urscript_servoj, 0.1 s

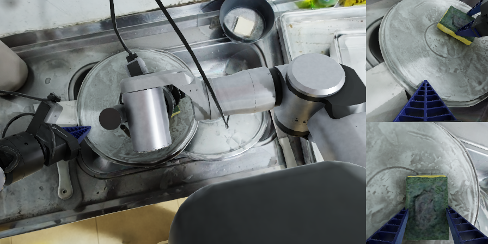R joints -85 -17 72 -88 -50 91 -16, 414 39 127, 46 -6 -89, 22 -96 18, 64. L joints -4 75 -13 -113 96 41 119, 373 230 135, 42 -60 -68, -70 -69 17, 0. Camera 140 35 844, 27 -6 -96, -20 -98 0
servoj([-1.4850, -0.3035, 1.2654, -1.5368, -0.8714, 1.5926, -0.2744]) # right
rq_move(97) # right
servoj([-0.0617, 1.3034, -0.2329, -1.9742, 1.6827, 0.7075, 2.0731]) # left
rq_move(255) # left

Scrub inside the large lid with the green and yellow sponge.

servoj([-1.4760, -0.3535, 1.2780, -1.5848, -0.8701, 1.6330, -0.2363]) # right
rq_move(198) # right
servoj([-0.0608, 1.3053, -0.2416, -1.9721, 1.6734, 0.7096, 2.0664]) # left
